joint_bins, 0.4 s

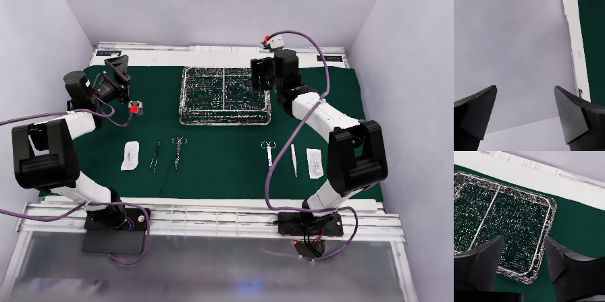R joints 19 91 62 6 0 0, 452 -148 186, 86 30 -40, 33 -94 1, 60. L joints 13 89 42 33 49 111, 447 300 206, 79 -60 -16, -2 23 -97, 86. Camera -185 -47 869, 45 1 -89, 3 -100 0

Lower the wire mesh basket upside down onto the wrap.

128 128 129 128 128 128 179 128 128 129 126 128 128 255
